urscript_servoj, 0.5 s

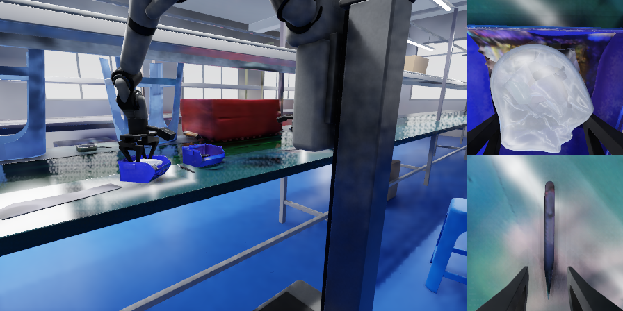R joints 38 90 31 -144 44 62 -27, 299 -296 45, 11 13 -99, 73 -68 0, 33. L joints -59 65 -87 -73 -40 -35 -30, 326 412 47, -1 0 -100, -64 77 1, 67. Camera -455 676 237, 76 -61 -21, -62 -78 0
servoj([0.6695, 1.5664, 0.5451, -2.5140, 0.7721, 1.0898, -0.4704]) # right
rq_move(161) # right
servoj([-1.0352, 1.1385, -1.5265, -1.2741, -0.7031, -0.6189, -0.5270]) # left
rq_move(64) # left

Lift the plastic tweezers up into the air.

servoj([0.6651, 1.5855, 0.5462, -2.5058, 0.8004, 1.0700, -0.4403]) # right
rq_move(163) # right
servoj([-1.0262, 1.1312, -1.5218, -1.2623, -0.7173, -0.6118, -0.5109]) # left
rq_move(22) # left
